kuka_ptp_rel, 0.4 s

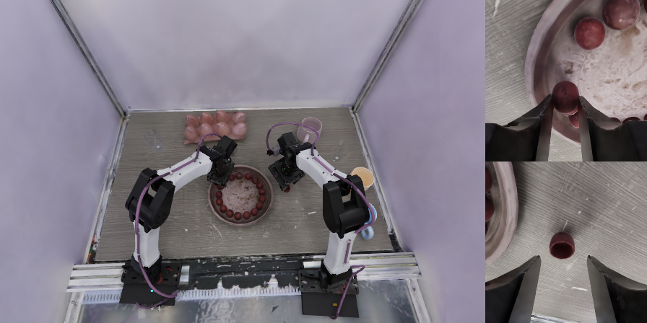R joints 20 113 83 -50 -2 -14, 352 -176 56, 14 10 -98, 57 -82 0, 55. L joints -32 115 84 -43 -3 -13, 344 95 51, 25 -9 -96, -31 -95 1, 28. Camera -105 -13 1002, 50 2 -86, 5 -100 0

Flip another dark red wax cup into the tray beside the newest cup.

R: PTP_REL {A1 -0.12, A2 0.78, A3 -1.62, A4 2.42, A5 -0.02, A6 -0.12}
R: GRIP(55.2)
L: PTP_REL {A1 -0.11, A2 0.50, A3 -1.24, A4 1.70, A5 -0.02, A6 -0.11}
L: GRIP(23.1)
